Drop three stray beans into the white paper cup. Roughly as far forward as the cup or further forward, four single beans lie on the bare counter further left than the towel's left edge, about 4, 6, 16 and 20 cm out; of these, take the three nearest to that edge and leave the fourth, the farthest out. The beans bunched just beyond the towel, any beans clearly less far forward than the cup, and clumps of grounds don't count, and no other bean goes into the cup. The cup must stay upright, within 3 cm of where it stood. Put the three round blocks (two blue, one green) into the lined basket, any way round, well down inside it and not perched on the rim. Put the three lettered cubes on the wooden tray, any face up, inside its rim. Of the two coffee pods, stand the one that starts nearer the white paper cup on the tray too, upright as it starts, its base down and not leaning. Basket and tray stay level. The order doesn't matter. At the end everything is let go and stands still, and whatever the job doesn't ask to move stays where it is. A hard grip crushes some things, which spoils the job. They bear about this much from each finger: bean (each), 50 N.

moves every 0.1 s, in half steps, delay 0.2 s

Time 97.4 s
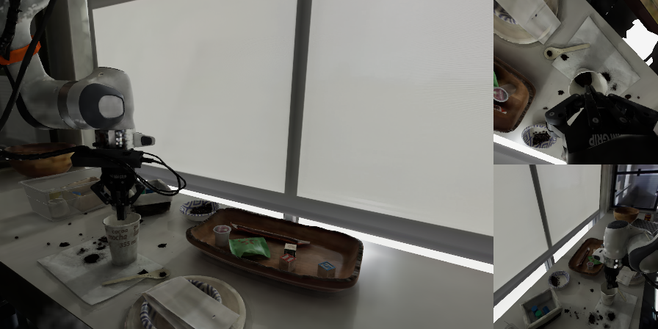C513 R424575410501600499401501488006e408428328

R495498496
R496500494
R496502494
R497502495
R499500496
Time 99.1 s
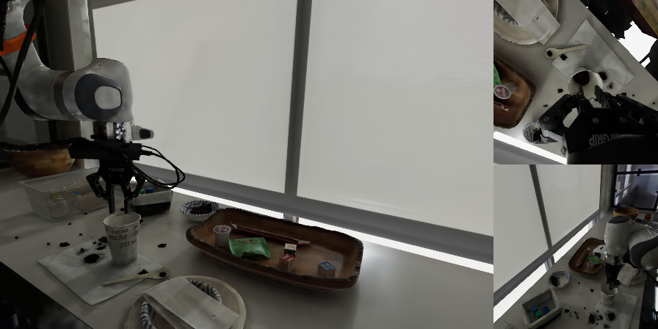C513 R422569410500600500401500486032e406427324

R376538590501442498500
R378576591498440499500
R385600595497440501500
R389610601497440501500
R391616603497444501500
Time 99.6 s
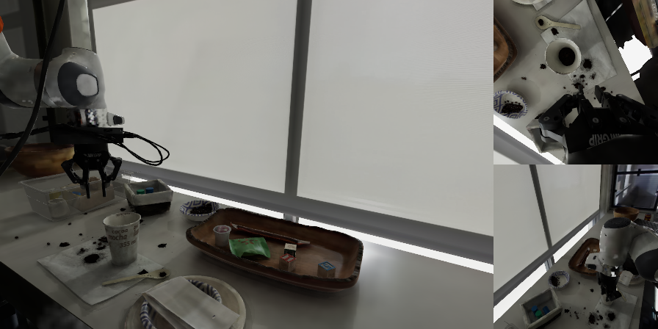C513 R402566420501600501410501457032e403428327

R388620605499448502500
R398618595499462502500
R409616586500474500500
R438602568500484500500
R461590555503494499500
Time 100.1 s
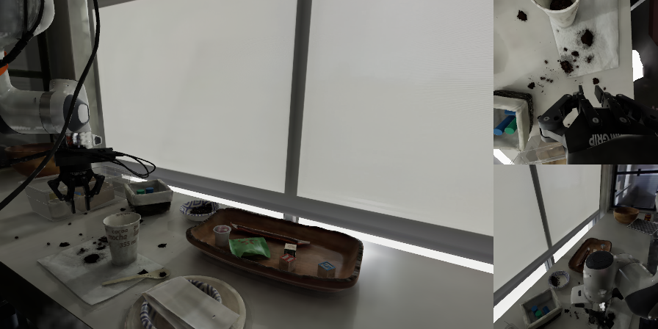C513 R382583432500600499428499431032e404437349

R484566541
R496546532
R498530527505502497500
R497520522506502496500
R495518515
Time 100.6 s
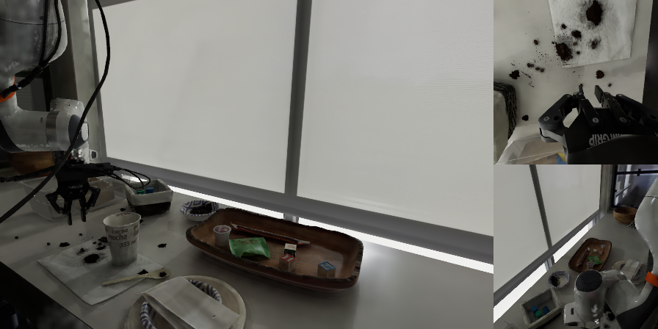C513 R377593438499600498432498427032e403445361

R495514509
R496508505
R501504503
R504500501
R504498499
